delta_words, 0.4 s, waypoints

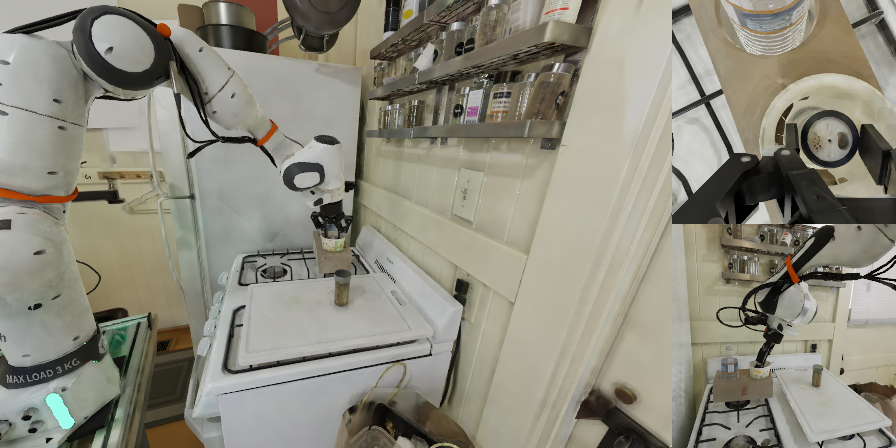R 4 325 835, 8 93 36, 97 1 -22, 43. Camera 470, 1 32 95, 100 -5 0

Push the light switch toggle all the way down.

R up 54 near 1 tipaway 0 open 40
